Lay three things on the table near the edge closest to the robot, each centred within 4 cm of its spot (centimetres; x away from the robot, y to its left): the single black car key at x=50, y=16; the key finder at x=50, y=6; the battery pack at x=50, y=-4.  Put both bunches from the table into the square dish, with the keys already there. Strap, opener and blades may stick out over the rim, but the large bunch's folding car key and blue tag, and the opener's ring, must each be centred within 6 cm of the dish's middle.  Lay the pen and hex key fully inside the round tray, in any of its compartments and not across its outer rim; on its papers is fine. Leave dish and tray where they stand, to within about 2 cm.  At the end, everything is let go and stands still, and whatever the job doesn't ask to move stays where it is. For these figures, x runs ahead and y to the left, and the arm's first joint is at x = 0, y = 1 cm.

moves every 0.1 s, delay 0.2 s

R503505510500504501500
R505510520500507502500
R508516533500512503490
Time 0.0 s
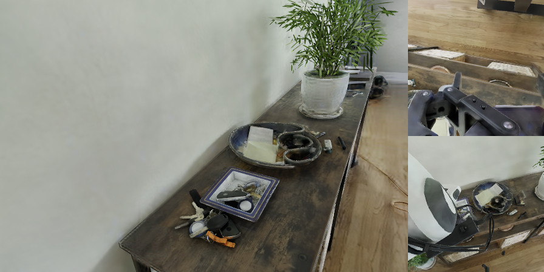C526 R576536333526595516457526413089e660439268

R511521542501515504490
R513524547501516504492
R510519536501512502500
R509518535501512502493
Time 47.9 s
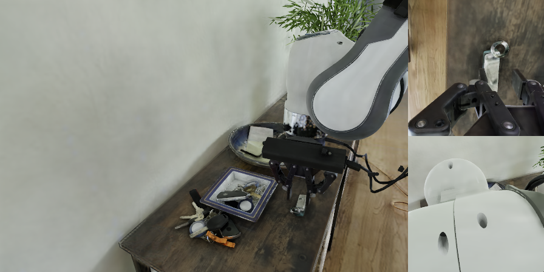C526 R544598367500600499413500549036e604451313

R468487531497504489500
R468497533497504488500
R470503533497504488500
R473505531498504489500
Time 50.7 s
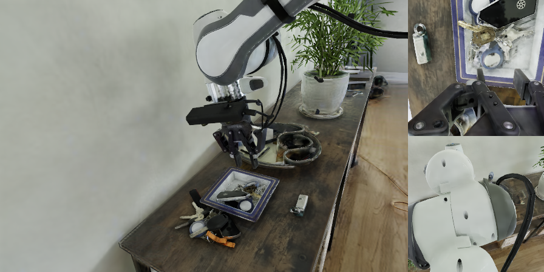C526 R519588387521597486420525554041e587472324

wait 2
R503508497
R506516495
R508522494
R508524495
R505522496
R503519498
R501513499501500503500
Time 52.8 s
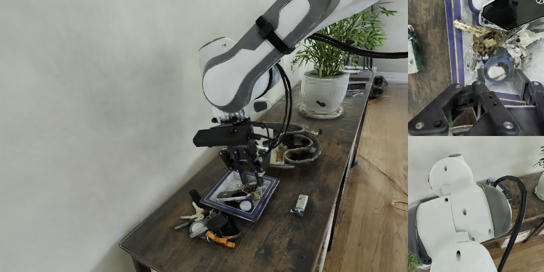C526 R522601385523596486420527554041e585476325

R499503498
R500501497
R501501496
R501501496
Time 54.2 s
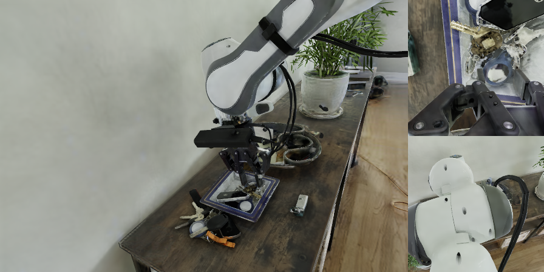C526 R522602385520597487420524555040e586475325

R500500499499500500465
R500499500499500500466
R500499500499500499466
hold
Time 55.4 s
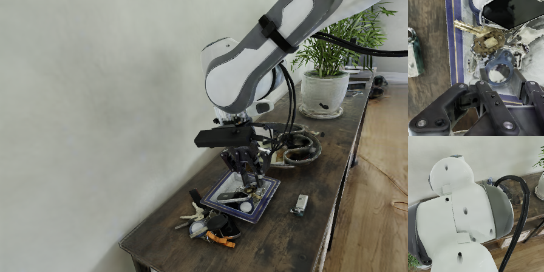C526 R523601384521597485420526554035e586475325

R513461530
R515460527
R516460521
R511470513
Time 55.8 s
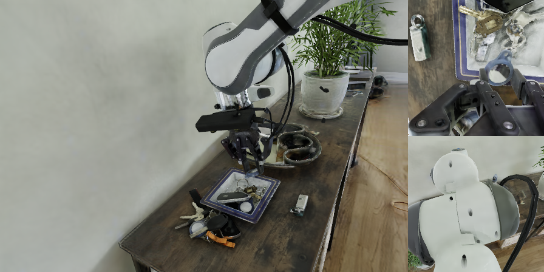C526 R524593389520597484420526554035e588473326

R506480508503499500490
R504490506503499500490
R504495505503499499490
R504497504503499499490
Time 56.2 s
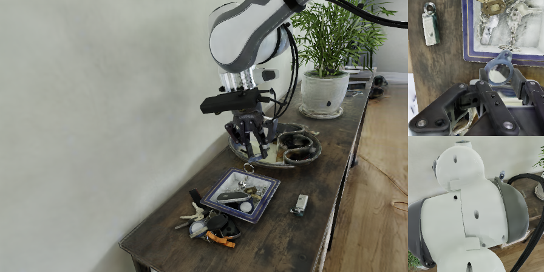C526 R526585392519597484420525554035e591470326

R504496504503499499490
R504496504503500499490
R504497504
R502497503
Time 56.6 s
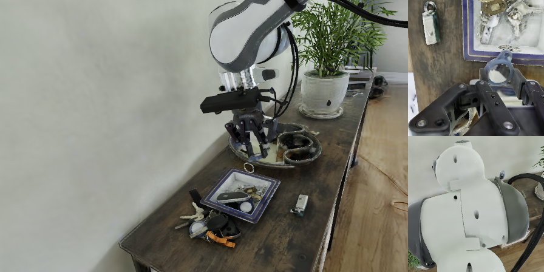C526 R527585393520597484420525554035e591470326

R501498501
R499500501
R498501501
R498502501
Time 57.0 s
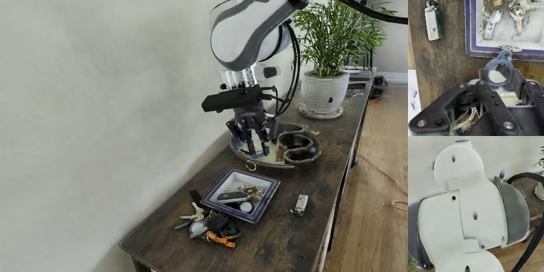C526 R528584393521597486420525554035e591469325

R499502501
hold
hold
hold
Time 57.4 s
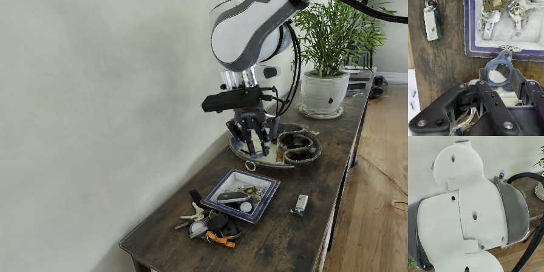C526 R528584393520597486420525554035e591469325

hold
R501500486501500502490
R503501472502501504490
R505501457503502505490
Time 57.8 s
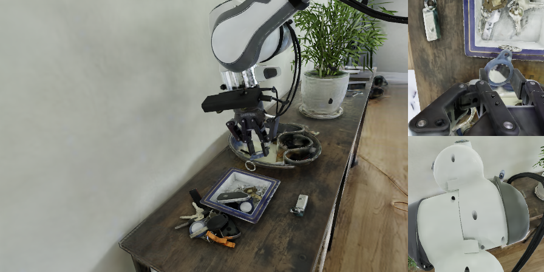C526 R528584393520597487420524555035e592467324

R507498447503502505490
R509496443503502506490
R509495455502502505490
R510495456502502505490
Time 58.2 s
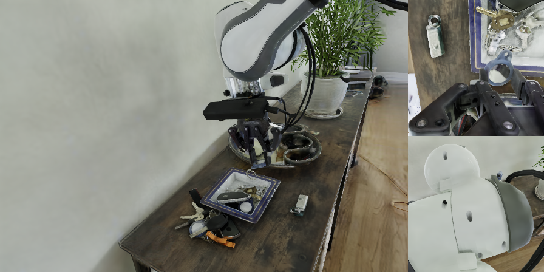C526 R527586384516598490420519556035e594462320

R510496456503503506490
R509497452503503506490
R508497460502502505490
R507496459502502505490
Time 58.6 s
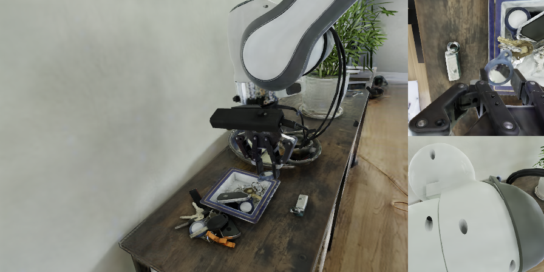C526 R529586371511599493420513559035e599454313

R507496458503502506490
R507496454504503506490
R506496463503502505490
R506502463503502504490
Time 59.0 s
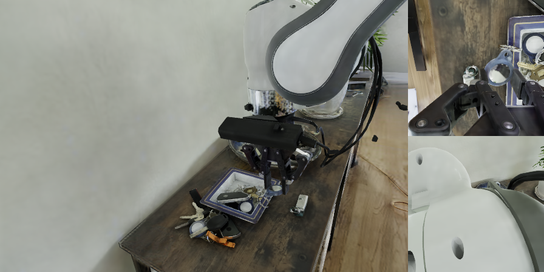C526 R531587357505600497421506561035e604449306

R505508465503502504490
R504510472502502504490
R502518481
R500521491
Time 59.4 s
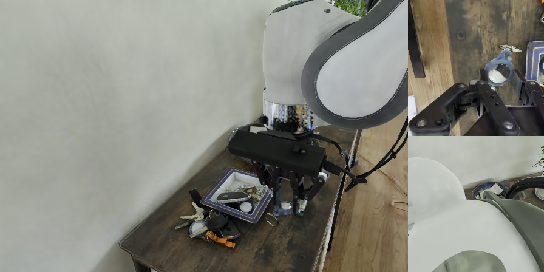C526 R533589348502600499422502562035e607446303

R498523497
R496519500
R494519501
R492518502
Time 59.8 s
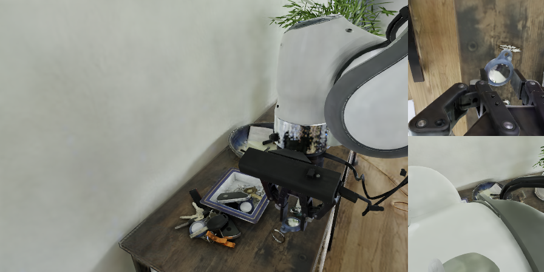C526 R535595343500600500422500562035e606447302

R492517502
R492516502
R491514502
R491514502
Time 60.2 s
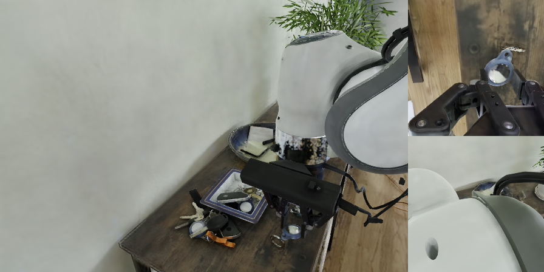C526 R535598343500600501422500562035e603448303

R491513502
R490513503
R490511503
R490509503499501500516
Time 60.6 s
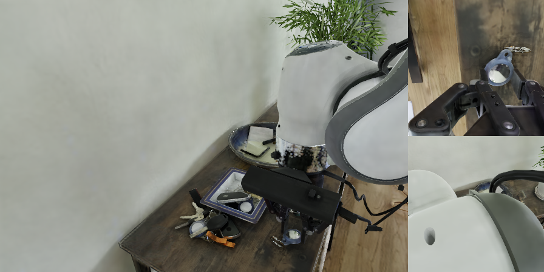C526 R536602343500600501422500562035e601450304

R489506503499501500516
R489504503499501500516
R488504503499501501509
R489504503
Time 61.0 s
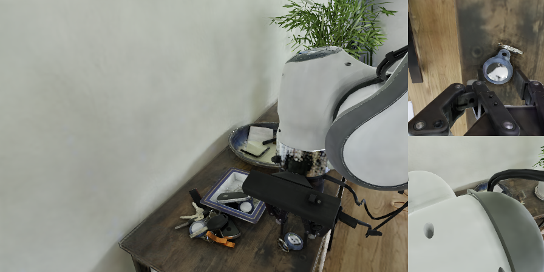C526 R536603343501600501422500562045e600450304

R490504503
R494504503
R497503502
hold
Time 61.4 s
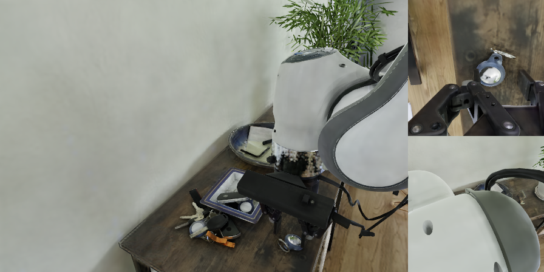C526 R533604343500600501422499563050e599451305

hold
R502498500
R502498499
R502498499
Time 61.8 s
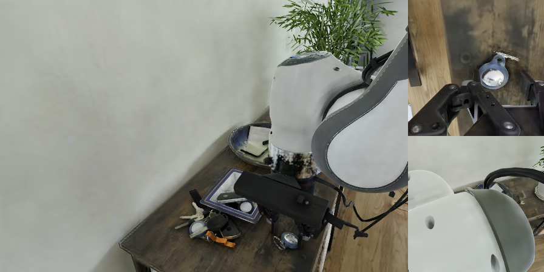C526 R533604344500600500423500563050e598452306

R502498499
R502498499
R502498499
R502498499
R502498499
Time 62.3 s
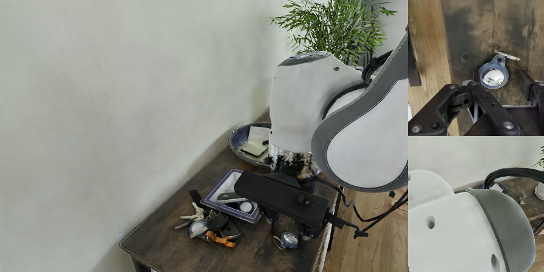C526 R533604344500600500422500563050e598452306

R502498499
R502498499
R502498499
R502498499
R502498499
R502499499
R502499499
hold
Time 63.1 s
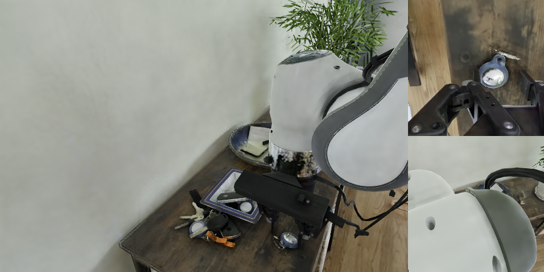C526 R533604344500600500422499563050e599452306

hold
hold
hold
hold
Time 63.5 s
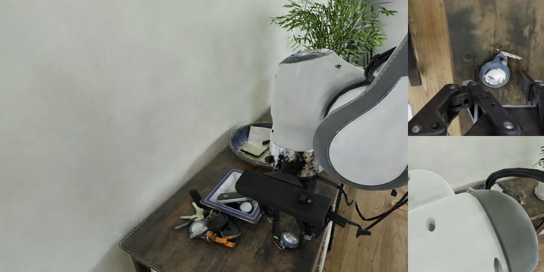C526 R533604344500600500422500563050e600451305

R499487501
R498474501
R483464502500503500500
R468459503500505500500
R455469503501508500488
R447482503501510500488
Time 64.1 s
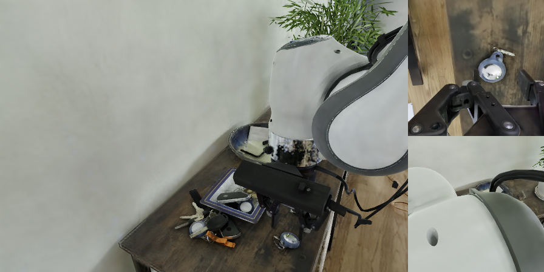C526 R532597344500600499423500563050e602449304

R445494502501511499491
R444503504501511498493
R442507506501512498493
R441509508501512498495
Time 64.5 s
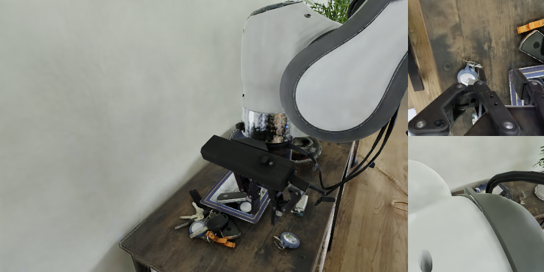C526 R519588343499600499428500569037e602449302

R442509508501512499493
R445509508501511499493
R451509508501510499493
R457510507501509499500
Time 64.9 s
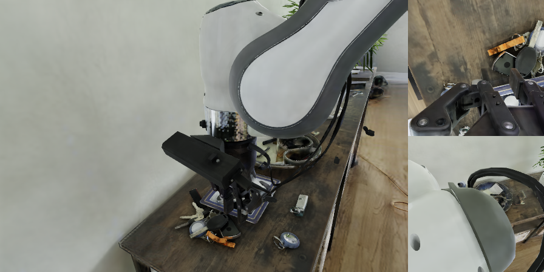C526 R504586344499600499435500576024e594454303

R466510506501507499500
R471510506501506498500
R474510505502506498500
R476510505502505499500
